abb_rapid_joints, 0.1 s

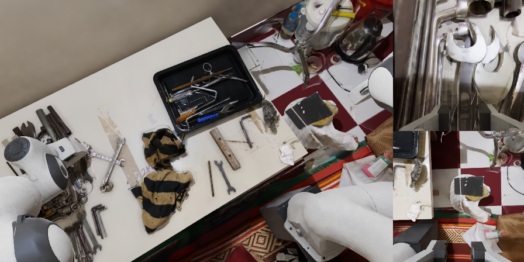R joints -22 -40 -27 -158 -20 119 15, 219 -573 297, -1 0 -100, -6 -100 0, 23. L joints -3 33 4 -125 -5 158 41, 547 329 27, -1 0 -100, 15 -99 0, 23. Camera 170 18 1015, 26 -15 -95, -50 -87 0
T_ROB_R: MoveAbsJ [-21.8,-39.5,-26.8,-158.0,-19.6,119.3,15.3], vmax, fine, tool0;
T_ROB_R: g_MoveTo 22.8;
T_ROB_L: MoveAbsJ [-3.3,32.8,3.6,-125.2,-4.6,157.5,40.7], vmax, fine, tool0;
T_ROB_L: g_MoveTo 23.0;

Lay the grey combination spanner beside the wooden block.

T_ROB_L: MoveAbsJ [-3.1,34.5,3.4,-123.7,-4.7,157.8,41.0], vmax, fine, tool0;
T_ROB_L: g_MoveTo 24.1;
